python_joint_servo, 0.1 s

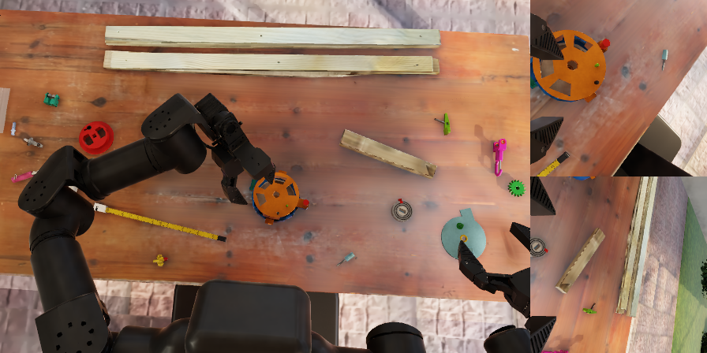R joints 26 -19 -76 -154 -1 74 96, 263 -445 252, 75 32 -57, 39 -92 -2, 108. L joints -65 36 -67 -109 2 24 -93, 337 13 127, -31 -31 -90, -69 72 -1, 70. Camera 141 -22 1122, 22 2 -97, 7 -100 0
right.servo_j([0.450, -0.340, -1.334, -2.687, -0.013, 1.286, 1.674])
right.gripper.move(0.108)
left.servo_j([-1.128, 0.627, -1.171, -1.906, 0.040, 0.421, -1.620])
left.gripper.move(0.070)

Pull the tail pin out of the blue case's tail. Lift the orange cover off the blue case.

left.servo_j([-1.224, 0.456, -1.286, -1.660, 0.040, 0.144, -1.678])
left.gripper.move(0.069)
